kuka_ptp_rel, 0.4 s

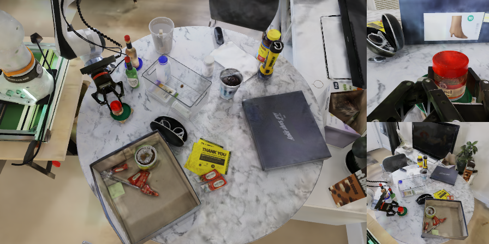R joints 63 48 -21 -150 -79 122 16, 314 -67 57, 48 -84 -23, -87 -49 -5, 46. Camera 602 -595 974, -1 45 -89, 100 2 0

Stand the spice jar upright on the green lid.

PTP_REL {A1 -0.24, A2 1.12, A3 0.25, A4 0.87, A5 0.01, A6 0.21, A7 0.06}
GRIP(6.0)
